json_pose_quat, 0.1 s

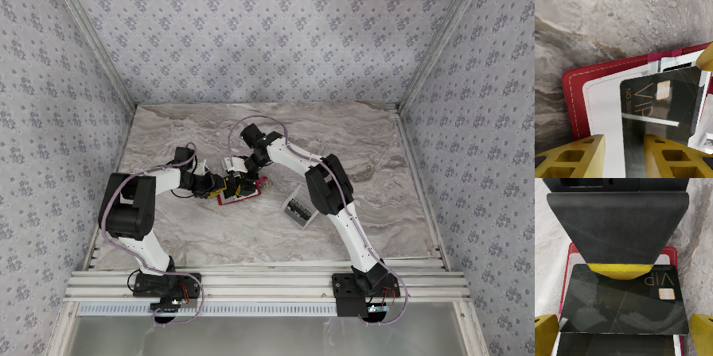R 342 111 45, -21 62 -75, 95 31 -1, 84. L 324 163 24, 20 -63 -75, 18 -73 66, 22. Camera -167 -1 955, 50 0 -87, 0 -100 0
{"right": {"position": [0.342, 0.111, 0.045], "rotation": [0.288, -0.553, -0.755, -0.203], "gripper": 0.084}, "left": {"position": [0.324, 0.163, 0.024], "rotation": [0.347, 0.928, 0.121, 0.062], "gripper": 0.022}}

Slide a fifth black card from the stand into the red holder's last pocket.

{"right": {"position": [0.342, 0.112, 0.055], "rotation": [0.287, -0.551, -0.756, -0.207], "gripper": 0.082}, "left": {"position": [0.318, 0.168, 0.015], "rotation": [0.328, 0.934, 0.135, 0.051]}}
